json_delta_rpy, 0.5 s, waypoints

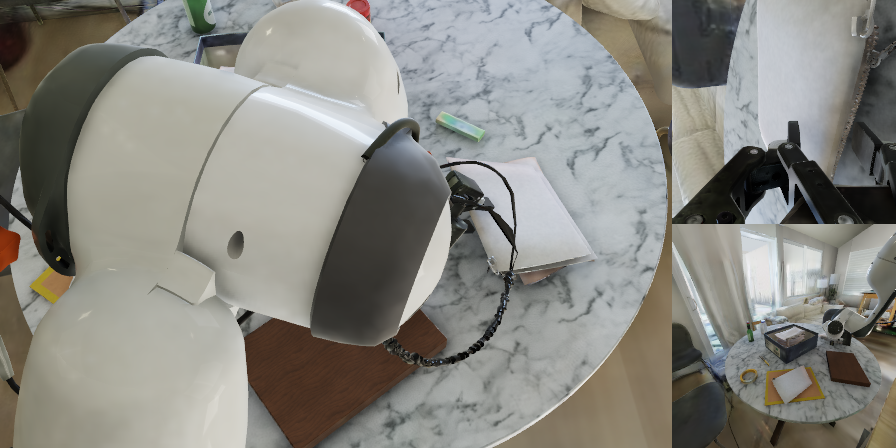R 537 -289 59, 35 -75 -56, -25 50 -83, 45. Camera -10 -192 869, 55 10 -83, 5 -99 -9

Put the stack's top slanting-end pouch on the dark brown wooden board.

{"arm": {"position": {"x": 3.1, "y": -6.8, "z": -2.5}, "rotation": {"roll": 0.3, "pitch": -0.4, "yaw": 0.4}}}
